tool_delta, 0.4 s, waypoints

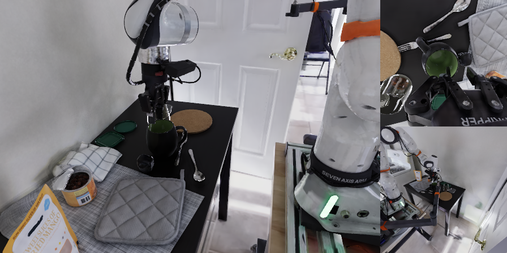R -121 387 654, -7 98 -17, -39 -18 -90, 37. Camera 541, -2 54 84, 100 4 0

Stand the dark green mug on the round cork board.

R498508500498499501501
